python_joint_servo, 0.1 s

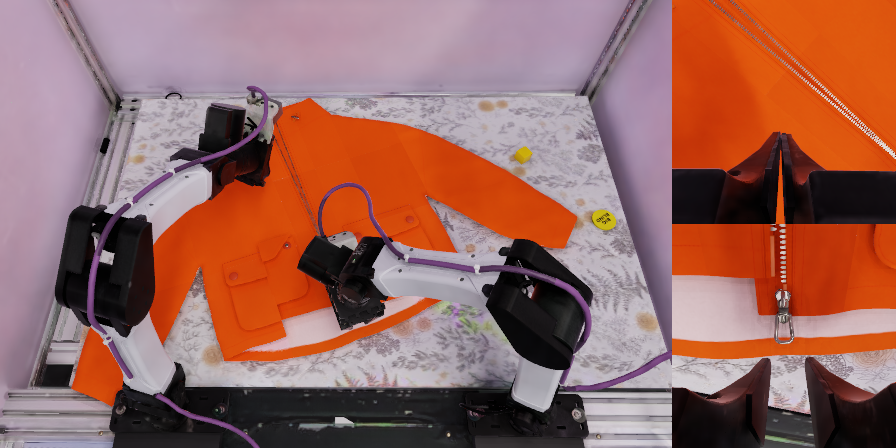R joints 62 103 67 -45 9 40, 161 -17 51, 23 7 -97, 36 -93 1, 28. L joints -16 102 70 -13 8 8, 445 163 125, 65 -33 -68, -45 -89 1, 0. Camera -173 0 971, 50 2 -86, 1 -100 -2
right.servo_j([1.080, 1.791, 1.173, -0.780, 0.161, 0.695])
right.gripper.move(0.028)
left.servo_j([-0.274, 1.780, 1.230, -0.221, 0.146, 0.132])
left.gripper.move(0.000)

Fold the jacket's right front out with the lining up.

right.servo_j([1.076, 1.852, 1.141, -0.687, 0.159, 0.689])
left.servo_j([-0.274, 1.787, 1.238, -0.230, 0.139, 0.130])
